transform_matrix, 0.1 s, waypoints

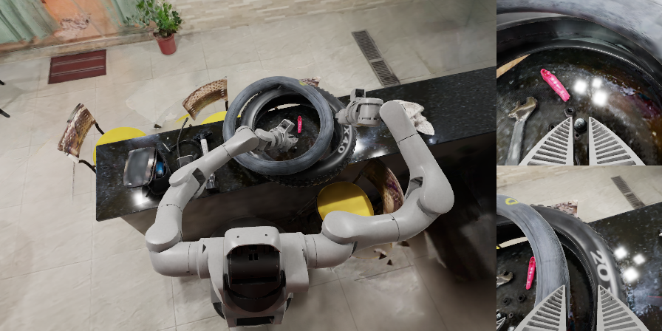R 593 -433 229, 55 -10 -83, -17 -99 1, 37. L 601 -241 69, 45 -55 -71, -75 -66 3, 17. Camera -130 14 1231, 46 -2 -89, -6 -100 -1
right matrix: 0.821 -0.170 0.545 0.593 -0.136 -0.985 -0.102 -0.433 0.555 0.010 -0.832 0.229; gripper: 0.037
left matrix: 0.486 -0.748 0.453 0.601 -0.512 -0.663 -0.545 -0.241 0.708 0.033 -0.705 0.069; gripper: 0.017

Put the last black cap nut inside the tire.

right matrix: 0.820 -0.174 0.546 0.593 -0.141 -0.985 -0.101 -0.432 0.555 0.006 -0.832 0.228; gripper: 0.038
left matrix: 0.472 -0.765 0.438 0.605 -0.531 -0.643 -0.551 -0.269 0.704 0.027 -0.710 0.047; gripper: 0.014
